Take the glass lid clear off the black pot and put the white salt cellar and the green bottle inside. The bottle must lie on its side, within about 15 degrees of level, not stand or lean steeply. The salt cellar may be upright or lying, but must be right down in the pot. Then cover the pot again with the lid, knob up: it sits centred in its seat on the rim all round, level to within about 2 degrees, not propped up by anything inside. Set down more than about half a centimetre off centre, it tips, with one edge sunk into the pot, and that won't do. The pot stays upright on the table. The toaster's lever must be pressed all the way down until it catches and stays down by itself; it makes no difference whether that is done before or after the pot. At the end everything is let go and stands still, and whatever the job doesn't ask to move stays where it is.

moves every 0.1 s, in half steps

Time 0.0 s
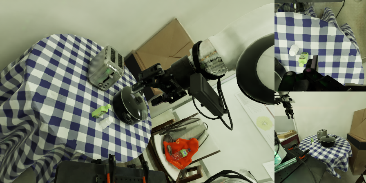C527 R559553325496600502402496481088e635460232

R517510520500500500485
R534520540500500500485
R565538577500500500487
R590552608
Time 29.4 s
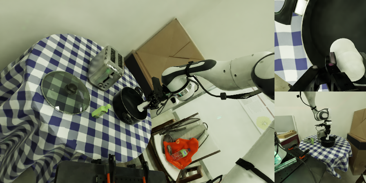C527 R639617410500600499492501600040e616474326

R573648594
R542638568
R519622548
R504594535506498500490
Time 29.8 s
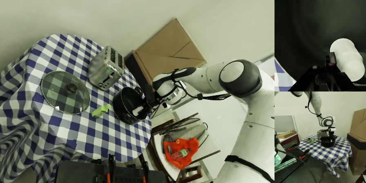C527 R646636417500600497492503600040e619490339

R497570528507500501490
R497540525507500501490
R500520520507500501490
R504506518507500501490
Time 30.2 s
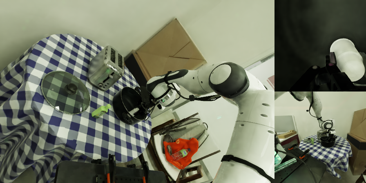C527 R645643419501600497491503600040e618496342

R504502516508502503490
R503500514508502503490
R503502511506500503490
R501502507
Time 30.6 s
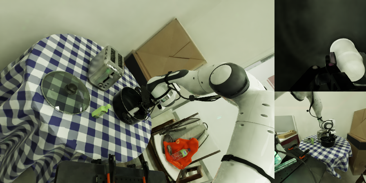C527 R646643420500600499491501600040e619496343

R501502504
hold
hold
hold
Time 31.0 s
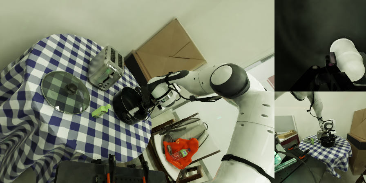C527 R646643420499600500491500600040e620496343

hold
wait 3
R501498499501500499520
R501498499501500499520
R501500499500500500520
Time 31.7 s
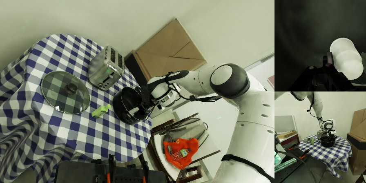C527 R646643421500600500491499600052e620496343

R500500497500500500513
R500500497
R500500497
R500500497
R500500497
R499500496
hold
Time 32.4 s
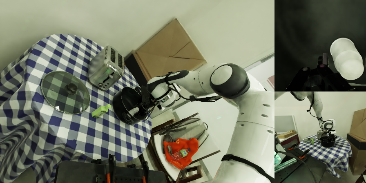C527 R646643421500600500491500600060e620496343

hold
hold
R499474499
R499448499
R487404490501498496500
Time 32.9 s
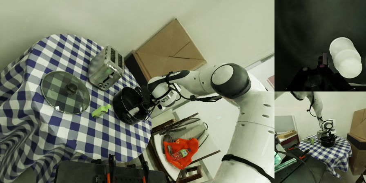C527 R646641421500600501491499600060e620494341

R478366480501496493500
R447352454502492484500
R417352427503490477500
R386384402506486469500
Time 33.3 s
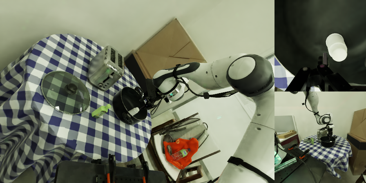C527 R639623419508600505484496599060e612482332

R369414387509484463500
R362450380513482459500
R365474383516482459500
R372488390517480458500
